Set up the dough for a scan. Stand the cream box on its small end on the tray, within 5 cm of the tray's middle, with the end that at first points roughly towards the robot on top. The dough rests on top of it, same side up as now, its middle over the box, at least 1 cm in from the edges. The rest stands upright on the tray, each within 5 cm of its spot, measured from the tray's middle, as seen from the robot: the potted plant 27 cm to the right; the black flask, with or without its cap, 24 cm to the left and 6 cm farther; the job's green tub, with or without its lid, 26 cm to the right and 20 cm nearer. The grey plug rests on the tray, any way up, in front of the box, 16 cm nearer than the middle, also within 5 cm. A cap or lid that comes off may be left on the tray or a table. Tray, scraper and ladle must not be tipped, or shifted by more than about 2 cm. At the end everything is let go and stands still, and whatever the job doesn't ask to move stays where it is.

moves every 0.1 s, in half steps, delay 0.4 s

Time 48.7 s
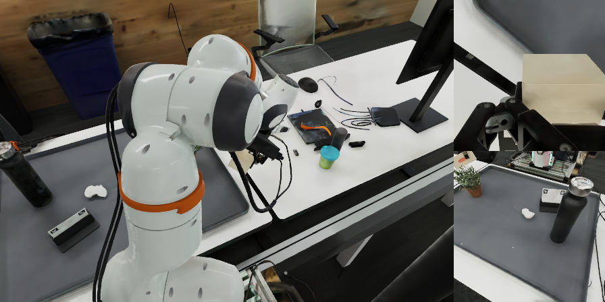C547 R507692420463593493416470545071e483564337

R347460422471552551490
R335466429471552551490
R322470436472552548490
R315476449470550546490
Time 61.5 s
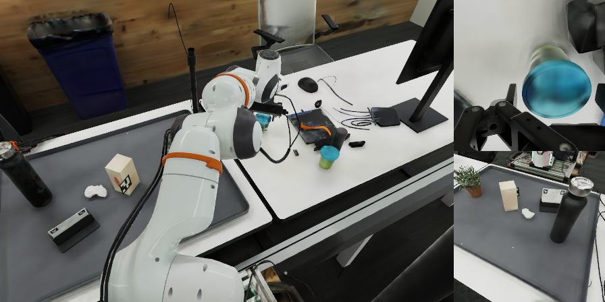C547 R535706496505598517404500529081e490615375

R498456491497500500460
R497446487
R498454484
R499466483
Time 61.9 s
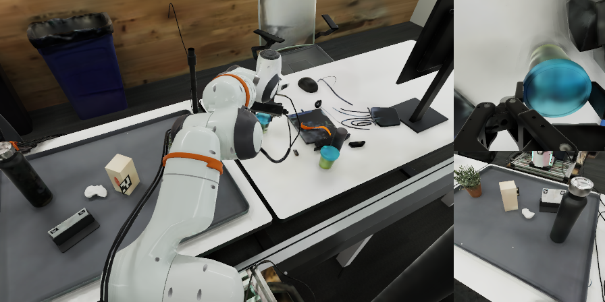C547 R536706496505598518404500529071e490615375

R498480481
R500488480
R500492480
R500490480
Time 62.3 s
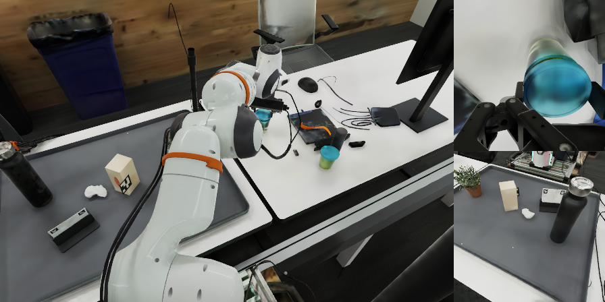C547 R535700497505598518404499528071e490613374

R499490483
R499492486
R499494488
R498498491
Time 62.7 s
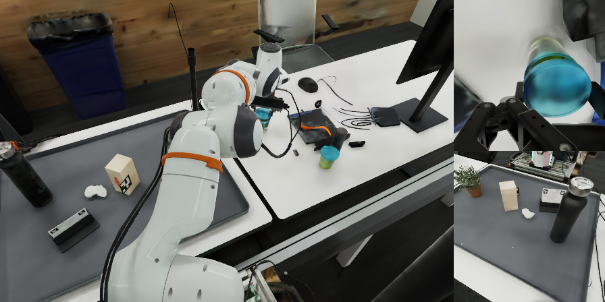C547 R535700496505598518404500528071e490612374

R498502497
hold
hold
hold
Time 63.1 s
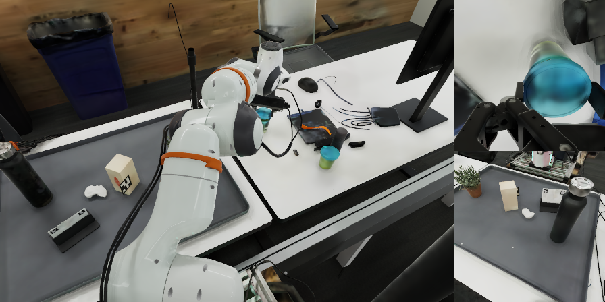C547 R536699495504599516404500528071e490611374

R502500503
R502500503
R502500503
R501500504
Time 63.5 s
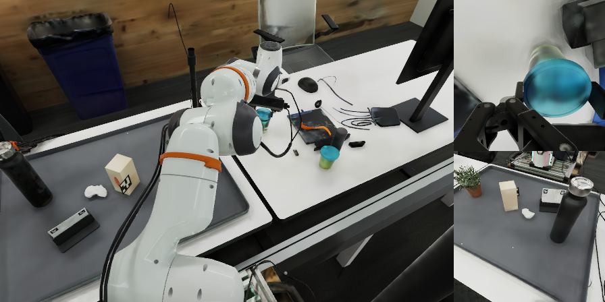C547 R535699494505599516404500528071e489610374

R501500504
R501500504
R501500504
R501500504
R501500504
R501500504
hold
R507494479
R514486456
R522478409
R527468369
R518498341
R502530328498496504490
R481572360498496504490
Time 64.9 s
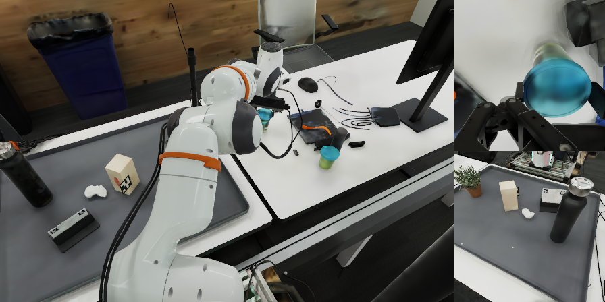C547 R538698492506598517405501530071e489605372

R467602396498496504490
R459602438499494506490
R464592467502494506490
R476570486502496506490
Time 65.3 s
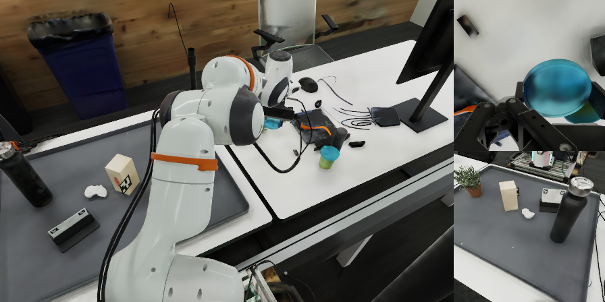C547 R544699476508598517405502531071e488594367

R489558496504496505490
R496546501
R498540504502496503490
R497534505
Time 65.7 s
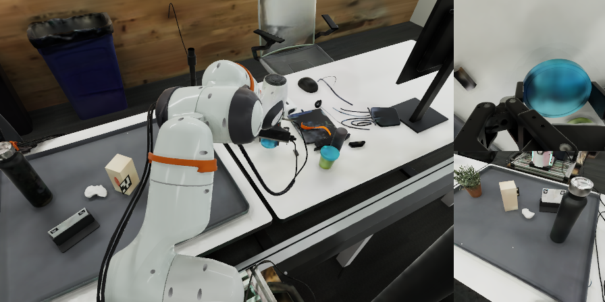C547 R540714465507599515405502530071e487591365

R496530508504496505490
R497522510504496505490
R499516511504498505490
R499510511504498505490
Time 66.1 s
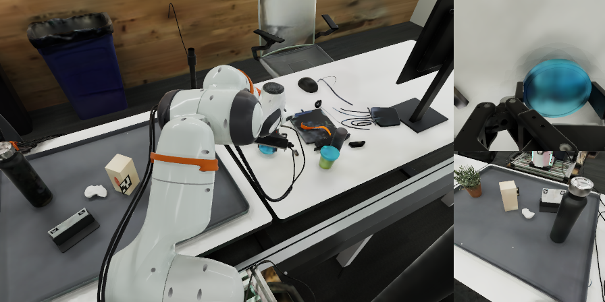C547 R539721464507599515405502530071e488594367

R499508511504498505490
R499508511504498505490
R499508511504496505490
R500508513
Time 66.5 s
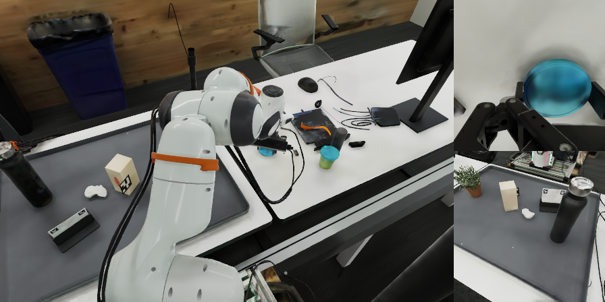C547 R539722464507599514405502530071e488595367

R500506510
R501504507
R501502504
hold
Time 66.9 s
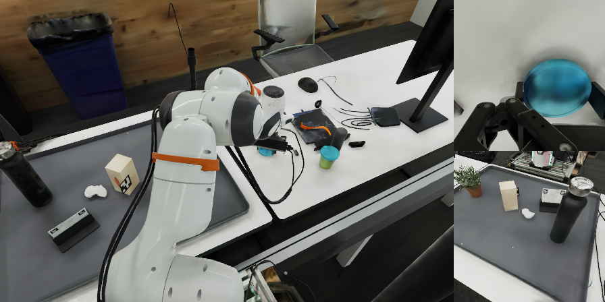C547 R539723464506599515405501530071e488595367

hold
hold
hold
R499502498500500500518
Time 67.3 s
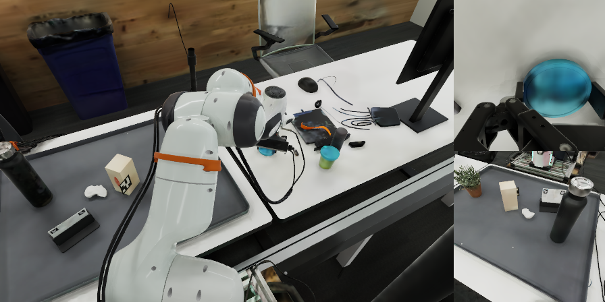C547 R539723465505599516404500529071e489596368

R499502498500500500518
R499502498500500500518
R500500500500502500511
hold
R501494502
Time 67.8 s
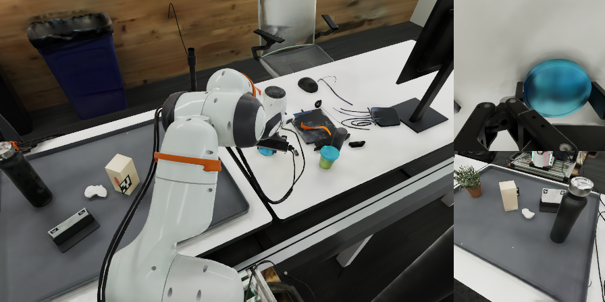C547 R539723465505599516404500529078e489596368

R502494499
R502496499
R500496497
R500496497
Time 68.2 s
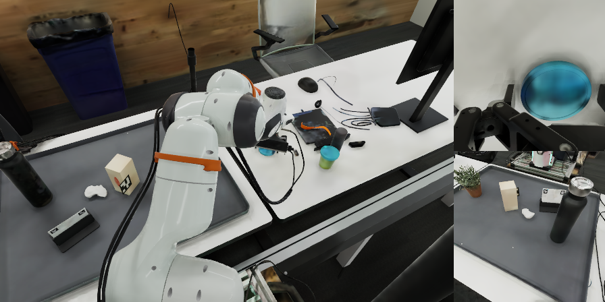C547 R539724465504599516404500529089e489597368

R500496497
R500496497
R500496497
R500496497
R500496497
R499496496
R498498497
R498498497
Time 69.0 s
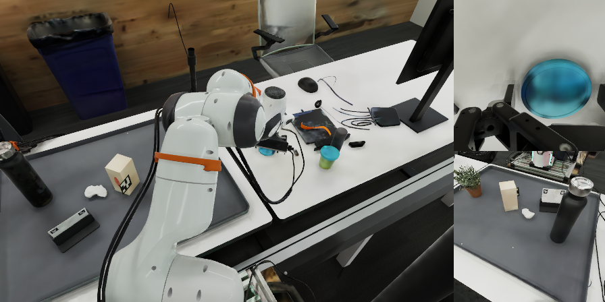C547 R539724466505599517404500529089e489597368

R498500497
R498500497
R498500497
R498500497
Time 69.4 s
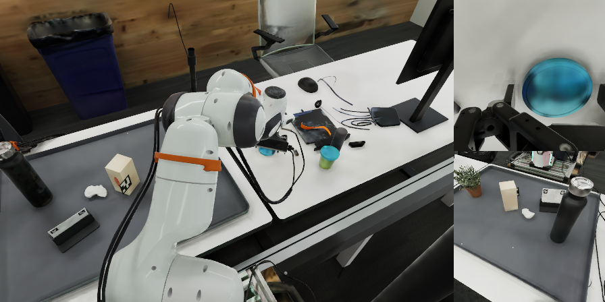C547 R539723466505598517404500529089e489596368

R498500497
R498500497
R499500496
R499500496
R499500496
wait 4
R499472496
R498446491
R492400509500510500500
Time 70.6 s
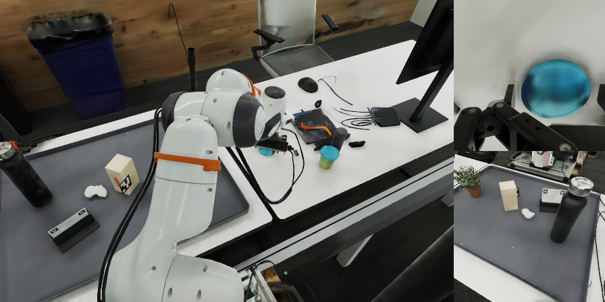C547 R539723465505599516404500529089e489595367

R484364525498520501500
R474352564498536501500
R470354598498548501500
R474384609497550500500
R483418610496548498500
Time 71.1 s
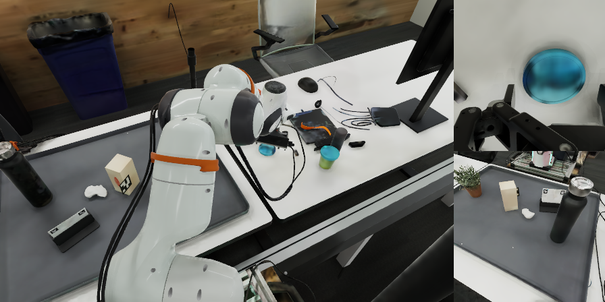C547 R539715466506598517405500532089e487592366

R495456598498542497500
R505482590496538495500
R511502578496532495500
R512510570496526495500
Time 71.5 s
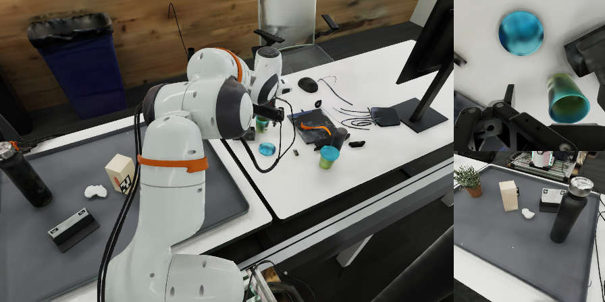C547 R532689478508599515417498556089e482589365

R511514553498516494500
R510516538499508496500
R511516527
R510514520
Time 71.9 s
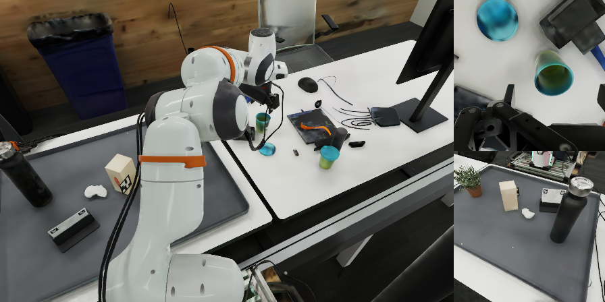C547 R531684488510599513429498571089e481595368

R510512515
R508512514
R508508517
R504500518
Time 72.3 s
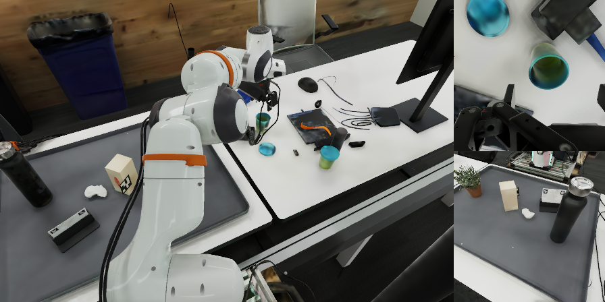C547 R531685491512598513432499573089e481599371

R501492517
R497486512
R497488505
R498492501
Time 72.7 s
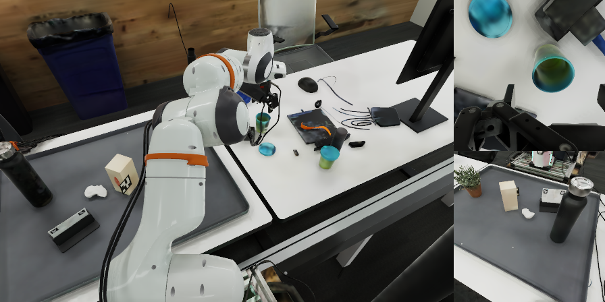C547 R533688491512599511432500574089e482602372

hold
R499500496
R498502497
R496502495
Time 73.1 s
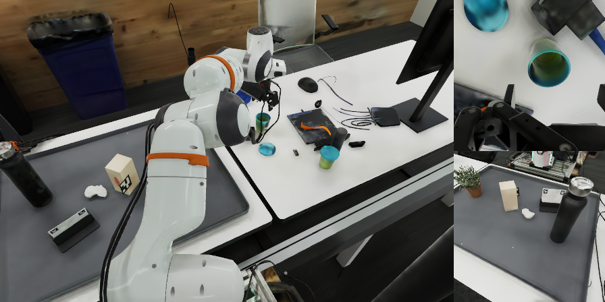C547 R533686493513598512432500573089e483604372

R495500497
R496500495
R498500497
R499500496
R499500496
R499500496
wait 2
R499496498
R499496498
hold
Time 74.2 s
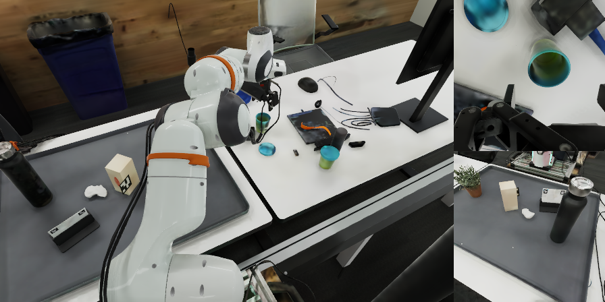C547 R533687493513598512432500573089e483603372

hold
hold
hold
hold
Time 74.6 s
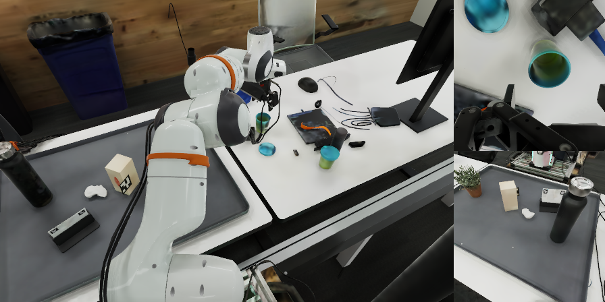C547 R533686492512599512432500573089e483603372

hold
R503518510
R506534518
R510554523
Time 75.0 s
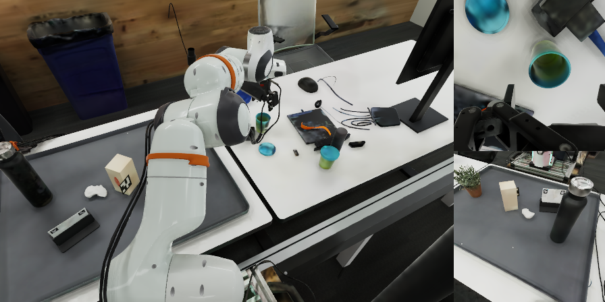C547 R533686492512599512432500573089e483603372

R516568530
R519572534
R520570535
R518564532
R515558529
R514550527
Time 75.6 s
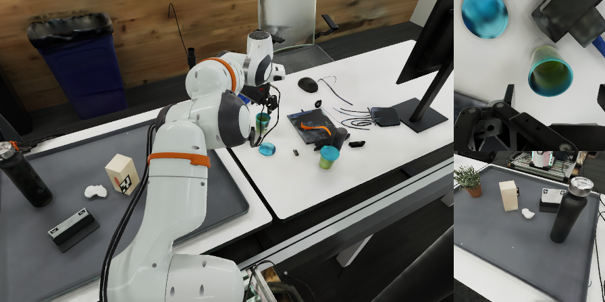C547 R532693492512599510432500573089e483606373

R513546526
R511542524
R511540524
R509538524
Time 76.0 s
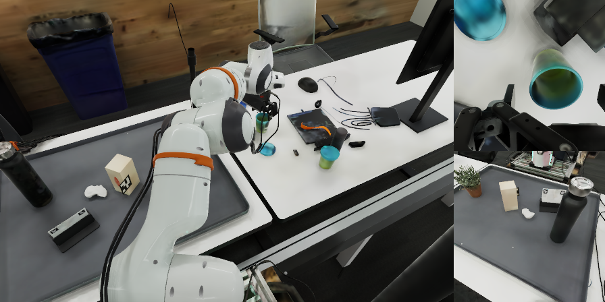C547 R534701493512599510431501573089e485612375

R509536524
R507528522
R507520522
R506512521
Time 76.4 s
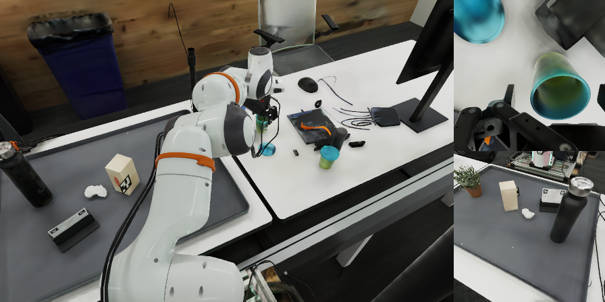C547 R535707493512599510431501573089e486615376

R506510521
R506508521
R506510518
R505508519
